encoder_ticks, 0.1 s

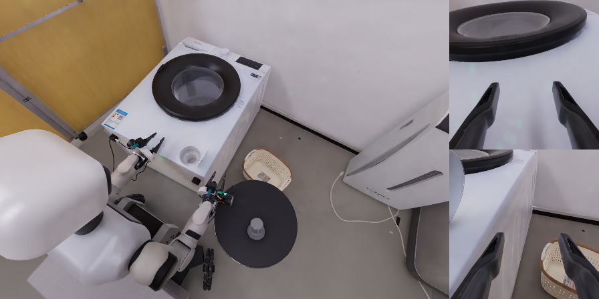R joints 1 -4 0 1 -1 12 0, 343 -153 521, 98 21 -4, 21 -98 6, 41. L joints -1 4 -1 3 0 -1 0, 352 178 524, 100 -3 -3, -3 -100 -7, 41. Camera 105 -292 1298, 40 21 -89, 51 -86 2
2062,2005,2048,2056,2035,2183,2045,41,2039,2092,2037,2086,2052,2038,2043,41

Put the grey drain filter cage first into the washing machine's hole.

2063,2003,2047,2058,2029,2179,2037,41,2039,2092,2037,2086,2052,2038,2043,41
